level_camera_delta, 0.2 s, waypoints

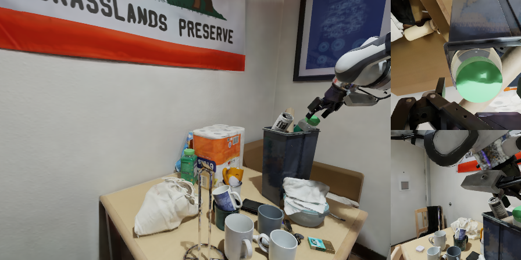R 535 113 837, -19 82 55, -95 -1 -32, 88. Camera 526, 0 20 98, 100 -1 0

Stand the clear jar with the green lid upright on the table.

R499507506500500500500
